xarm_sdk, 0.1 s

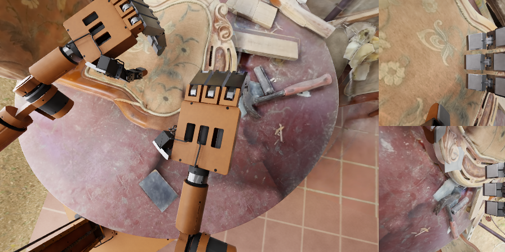R 533 141 122, 21 -4 -98, -98 6 -21, 96, tips -131 -38 143, -203 -147 122, -179 -177 121, -153 -203 107. L 470 393 114, 8 0 -100, 67 74 6, 61, tips -132 57 131, -154 125 129, -129 152 129, -104 177 117. Camera 433 63 565, 11 18 -98, 87 -50 1
right.set_servo_cartesian([532.5, 141.0, 121.9, -168.0, -1.7, -94.0])
right.set_gripper_position(717)
right.move_thumb(-131.3, -37.9, 142.7)
right.move_index(-203.0, -146.9, 122.3)
right.move_middle(-178.6, -177.1, 120.7)
right.move_ring(-153.2, -203.4, 107.2)
left.set_servo_cartesian([469.6, 393.2, 114.0, 176.8, 3.4, 137.9])
left.set_gripper_position(426)
left.move_thumb(-132.2, 57.4, 130.8)
left.move_index(-154.2, 125.4, 128.8)
left.move_middle(-128.9, 152.2, 128.6)
left.move_ring(-103.8, 176.9, 117.0)

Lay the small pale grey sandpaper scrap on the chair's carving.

right.set_servo_cartesian([527.1, 130.0, 125.7, -168.8, -0.8, -93.0])
right.set_gripper_position(716)
right.move_thumb(-131.6, -38.7, 142.2)
right.move_index(-202.4, -146.5, 122.6)
right.move_middle(-178.6, -177.0, 120.7)
right.move_ring(-152.5, -202.8, 107.6)
left.set_servo_cartesian([469.3, 396.5, 113.1, 177.0, 3.5, 138.1])
left.set_gripper_position(419)
left.move_thumb(-131.7, 58.1, 130.4)
left.move_index(-153.9, 125.3, 129.1)
left.move_middle(-128.1, 151.5, 128.7)
left.move_ring(-103.3, 176.4, 117.1)
